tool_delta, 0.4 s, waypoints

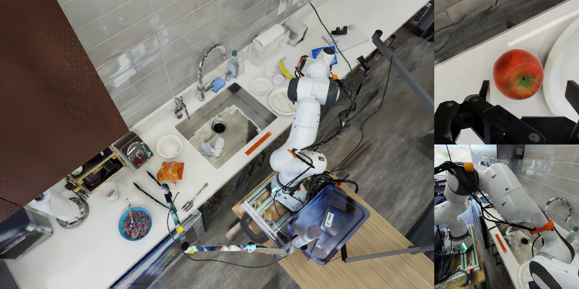R 609 1453 1139, -1 100 -1, -96 -1 -29, 87. Camera 1713, 0 89 46, 100 0 0

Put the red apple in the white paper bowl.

R497494544501499500501
